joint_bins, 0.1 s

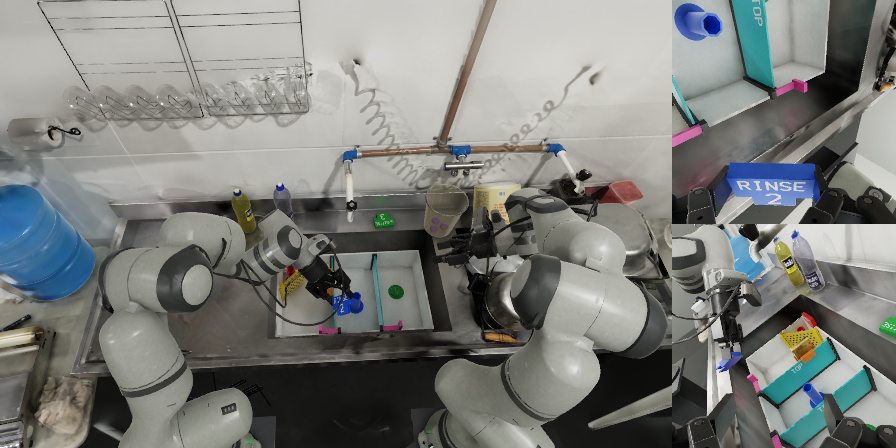R joints -51 11 25 -133 55 106 -111, 472 -315 203, 15 85 -50, 80 -41 -45, 80. L joints 20 30 -43 -127 -34 131 17, 383 -28 97, -44 -60 -67, -5 -73 68, 72. Camera -122 16 1250, 56 -3 -83, -5 -100 0

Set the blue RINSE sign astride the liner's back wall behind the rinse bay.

128 125 127 129 124 133 142 233 119 123 133 125 138 132 114 93
